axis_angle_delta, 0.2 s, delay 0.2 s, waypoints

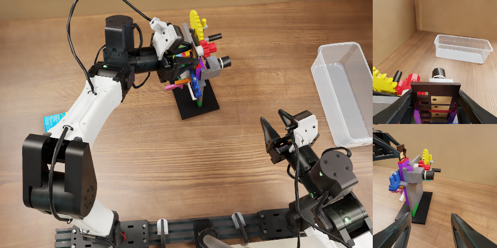R 217 -169 240, 93 34 -14, 35 -94 -1, 45. L 392 5 260, 24 -94 -25, -97 -25 3, 43. Camera -41 47 891, 37 -2 -93, -8 -100 -1

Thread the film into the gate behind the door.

right position: 0.0 0.0 0.0; rotation: -0.54 0.36 -0.76 0.5; gripper: 4.5
left position: -0.1 -0.2 1.6; rotation: -0.23 -0.92 -0.32 4.1; gripper: 4.0
